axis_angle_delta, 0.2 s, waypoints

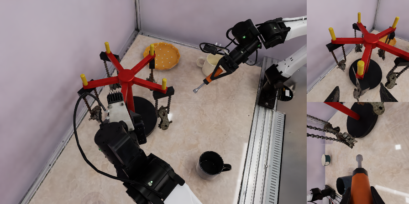R 258 -190 219, 48 62 -62, 1 -71 -70, 24. L 444 176 358, 58 -72 -39, -77 -63 1, 54. Camera 242 413 885, 23 -50 -83, -91 -41 0

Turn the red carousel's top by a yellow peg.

right position: 0.0 0.0 0.0; gripper: 0.0
left position: 2.5 -3.1 -1.8; rotation: -0.47 0.61 0.64 0.3; gripper: 5.4
